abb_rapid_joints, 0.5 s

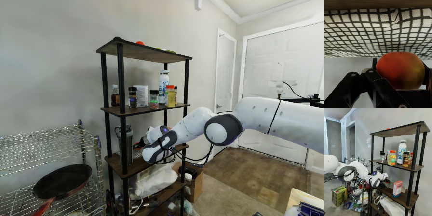R joints 5 79 1 -54 5 190 -4, 922 84 -305, 81 8 -58, -9 100 0, 58. Camera 126 541 149, 74 -65 -17, -66 -75 1
MoveAbsJ [5.4,79.0,1.1,-54.0,4.7,189.7,-4.3], vmax, fine, tool0;
g_MoveTo 57.7;

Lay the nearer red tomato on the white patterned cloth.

MoveAbsJ [5.9,86.9,0.9,-42.0,4.7,186.9,-4.1], vmax, fine, tool0;
g_MoveTo 57.4;
